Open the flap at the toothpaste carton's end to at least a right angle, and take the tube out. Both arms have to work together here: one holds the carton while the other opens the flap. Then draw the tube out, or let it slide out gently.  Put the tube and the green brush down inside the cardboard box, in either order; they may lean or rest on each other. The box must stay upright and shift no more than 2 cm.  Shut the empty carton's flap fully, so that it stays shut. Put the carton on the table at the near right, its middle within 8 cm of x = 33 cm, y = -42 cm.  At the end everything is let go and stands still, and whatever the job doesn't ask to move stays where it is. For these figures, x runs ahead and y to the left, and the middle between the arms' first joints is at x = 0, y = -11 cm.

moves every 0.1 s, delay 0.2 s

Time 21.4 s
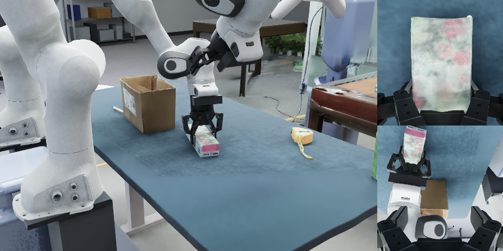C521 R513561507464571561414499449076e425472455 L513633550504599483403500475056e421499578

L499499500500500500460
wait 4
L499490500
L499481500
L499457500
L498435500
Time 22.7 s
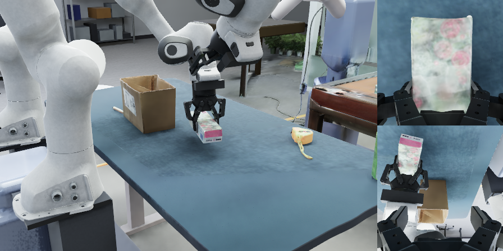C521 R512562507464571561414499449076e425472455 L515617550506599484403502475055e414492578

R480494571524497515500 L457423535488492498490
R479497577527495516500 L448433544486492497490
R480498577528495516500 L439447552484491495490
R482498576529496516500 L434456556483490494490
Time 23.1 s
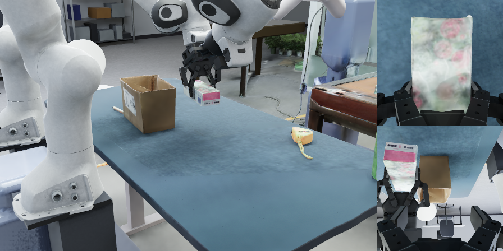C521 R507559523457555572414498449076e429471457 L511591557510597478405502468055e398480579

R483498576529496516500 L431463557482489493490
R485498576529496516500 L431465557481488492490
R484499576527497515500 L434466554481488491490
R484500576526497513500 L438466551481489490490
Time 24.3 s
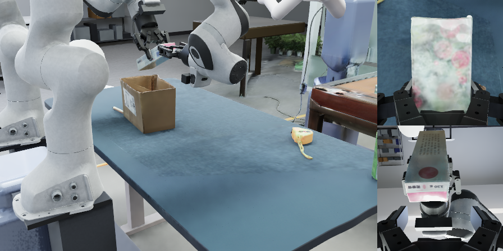C521 R485556576441492580420496441076e450474488 L475570597534581453420499441056e357470576

R506497508503502497500 L500492493498502497490
R506496507503502498500 L500494496
R506496507503502498500 L499497498
R506496507503502498500
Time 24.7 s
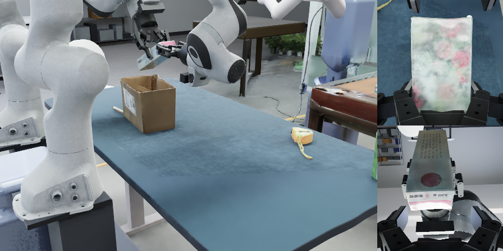C521 R484556578441492580420496441076e450474488 L475569595535579450419500442056e356470576

R505497506503502497500
R503499505
R502501503
R502501501
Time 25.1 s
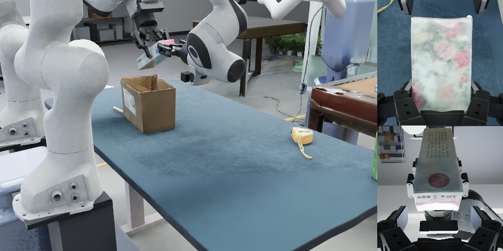C521 R485555579442491581419499442076e450474488 L475568594535579450418500442056e356470576

R502502500
R501502499
R501502500
hold
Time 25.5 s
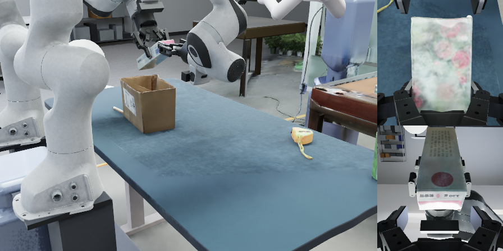C521 R485554580443491581418500442076e450474489 L475568594535579450418500442056e356470576

hold
hold
hold
hold
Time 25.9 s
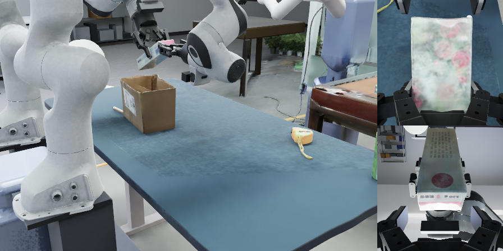C521 R486555580443492582418500443076e450474489 L475568594535579450418500442056e356470576

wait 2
R498500501
R497501503
R497501503
R497501502
R498501501
hold
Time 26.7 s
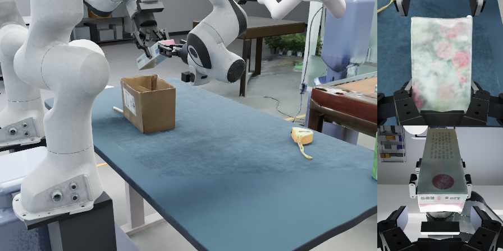C521 R485555581443491581418500442076e450474489 L475568594535579450418500442056e356470576

hold
hold
hold
hold
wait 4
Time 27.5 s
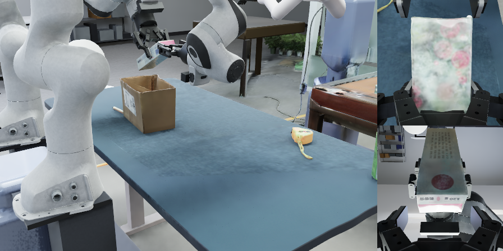C521 R485555581442491581418500442076e450474490 L475568594535579450418500442056e356470576

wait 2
R500501499500500501470
R500501499500500501470
R500500499500500501474
R500500499500500500484
R499499500500500500493
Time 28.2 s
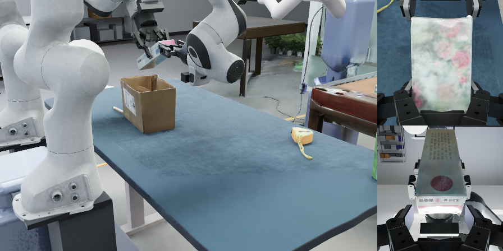C521 R485556581442491581418500442058e450474490 L475568595535579450418500442056e356470576

R499499500500500500494
R499499500500500500494
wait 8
R499499499497500499490 L499499500501500502490
R500498499495500497490 L498498501503500503490
R500497499489500493490 L497495503508500506490
R501496497484499490490 L496492504511500509490
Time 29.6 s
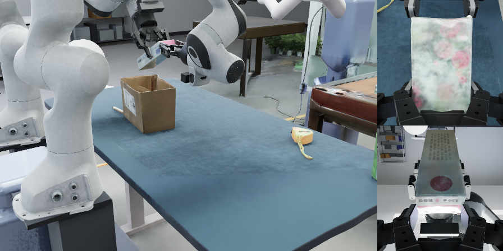C521 R485556581443492582418500443053e450474489 L475568595535579450418500442056e356470576

R501493496480499486490 L495488504515499511490
R500491495477499484490 L494485504517499512490
R499490496476499483490 L492483504518499512490
R497489497475499483490 L491482504518499513490
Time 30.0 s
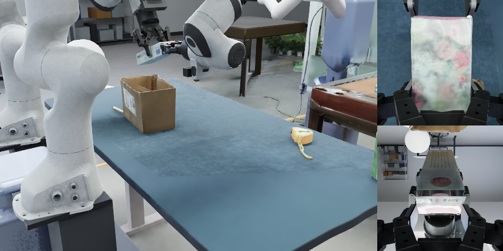C521 R486556581443509582418499443053e445472482 L474567597527587460418499443056e356470575

R496490498475499483490 L491481504518499513490
R497490498475499483490 L491482504518499514490
R497491499475499484490 L492482504518499514490
R498491499476499484490 L494482504518499513490
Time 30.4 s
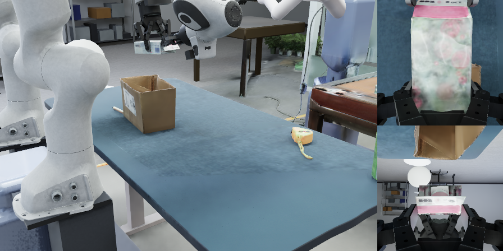C521 R486554580448538576418500443053e436470471 L473563599516596478418500443056e355470572

R499492500477499484490 L496483503517499513490
R500492501478499485490 L497484503516499512490
R501493501480500487490 L500486502514499511490
R503494500482500488490 L502488502512500510490
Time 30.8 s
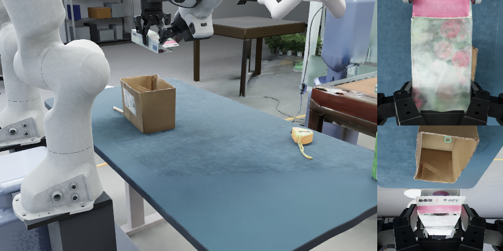C521 R485553580456563564418500443053e430470465 L471558600503600497419500442056e356470569

R504496500486500491490 L503492501509500507490
R505496500490500493490 L504494500506500506490
R504497500493500496490 L504497500503500504490
R504497500496500498490 L504498500
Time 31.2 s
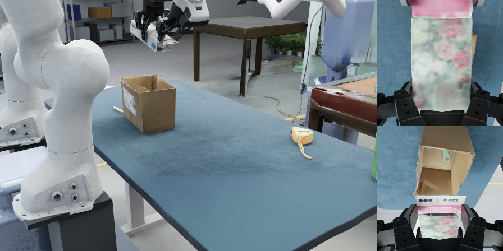C521 R484552580463576553418501443053e427470464 L470554600494599509419501442056e358470569

R504497500497500498490 L503499500
R504497500497500498490 L503499500
R504497500497499498490 L503499500
R503498501
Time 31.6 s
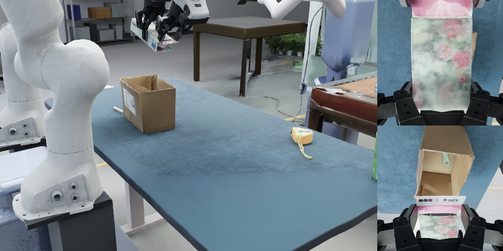C521 R485551580465578551418500443053e426470464 L470554600492599511418500442056e359470569

R502498501
hold
L498502501
L498502501
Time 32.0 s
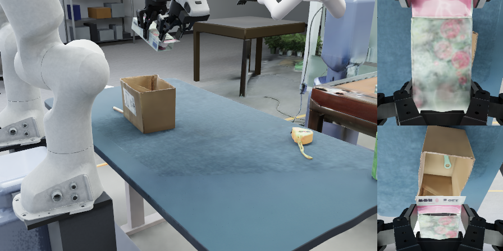C521 R485551580466580549418500443053e427470465 L471553600492599512418500442056e360470570

L498502500
hold
hold
hold
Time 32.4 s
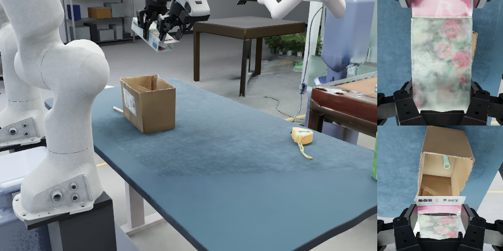C521 R485551580466580549418500443053e427470465 L471553600491599511419499442056e360470570

R500499500501500500515
R500499500501500500515
R500499500501500500515
R500500499501501501506
R500501498 L500498500
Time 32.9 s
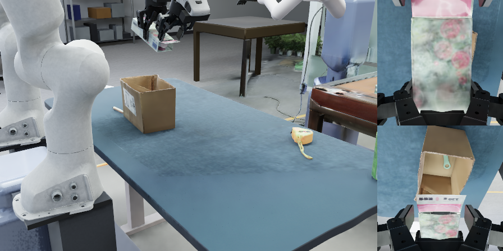C521 R485551580466580549418500442065e427470465 L471554600490599511419499442056e361470570

R500502498 L500497499
R500502498 L500497499
R499502498 L500497499
R499502499 L500497499
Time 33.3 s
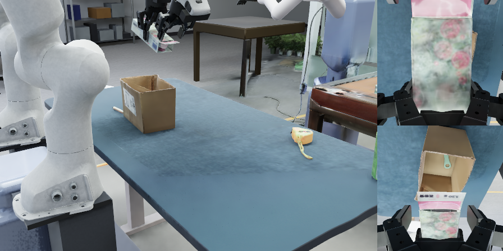C521 R486550580466580549418501442068e427470465 L471554600490599511419498442056e361470570

R498501500 L500497499
R498501500 L500498499
R503498494
R508494487
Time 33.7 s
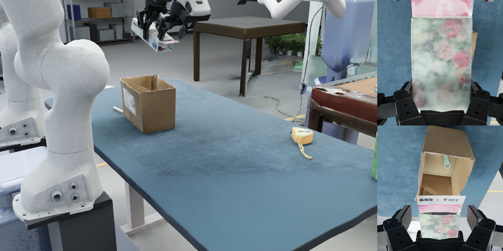C521 R486551580466580549418500443068e427470465 L471554600491599511419499442056e361470570

R520490466500500500460 L497508505
R531486448500499499460 L494515511
R537492426500499499460 L487532527500501500490
R538499413500499498467 L481547542501502500490
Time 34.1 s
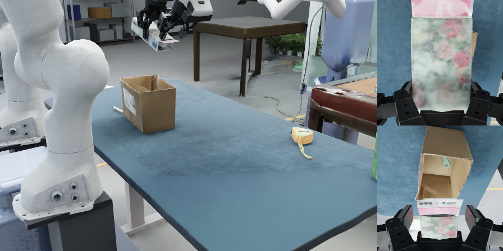C521 R488550576464579550418499443059e427470463 L471554600491599511419499441056e360470570

R535507407499500498477 L475559555502503500490
R530514405499499498486 L471565561503504501490
R527517406 L471568562503504501490
R526518407499499499500 L472569560503505501490
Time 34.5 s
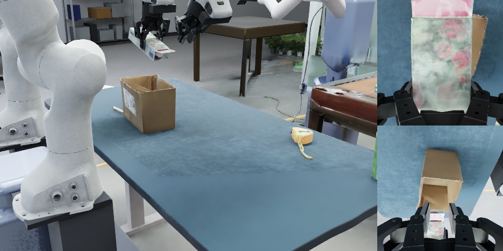C521 R500549552464578552418500443023e424472457 L465566611491599511419499441056e361470571

R527517407 L480564545504504503490
R528517407 L487559531506504504490
R530517407498498499500 L496546516510504506490
R533516406498498500500 L502536507513503508490
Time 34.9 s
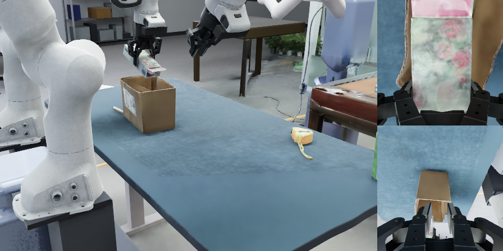C521 R508553524464577553417501444021e421473453 L457584627489598514418499442056e365470576

R536516405497498500500 L504524503517501510490
R539517404495498501500 L506517502518501510490
R539518406494497501500 L505511503518500511490
R538518407494497502500 L505508504517500511490
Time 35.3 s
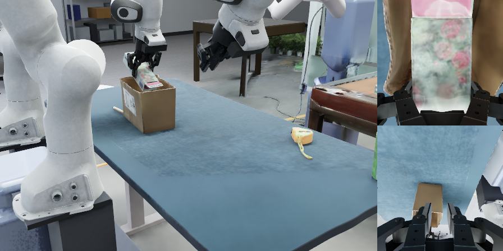C521 R515557498465574557417504445021e424473452 L455595630481594527417499445056e371471580

R532516424493497502500 L505506505516499510490
R527514440493497503500 L505506506515499510490
R521509465493497503500 L504507506514499510490
R516506482495497502500 L504507506513500510490
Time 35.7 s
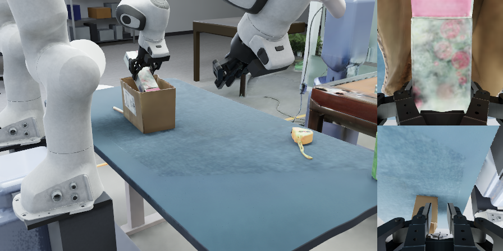C521 R523561473466575557417504445021e435472458 L454596630473586542417500445056e377472582

R512504490495498502500 L505507505511500508490
R509502493497498502500 L505506504509500506490
R507500494497499501500 L505504503506500504490
R507499494 L505503503504500503490
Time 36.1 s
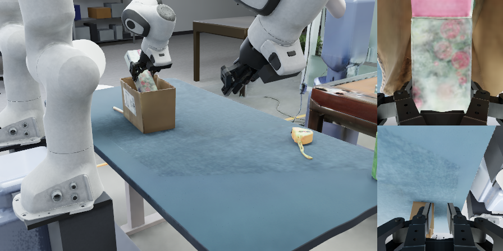C521 R526563468464576554418502443021e442472463 L454598631466579551417500445056e382474585

R506500494 L504502502503500502490
R504500495 L503503502
R502501497 L503504502
L503504501
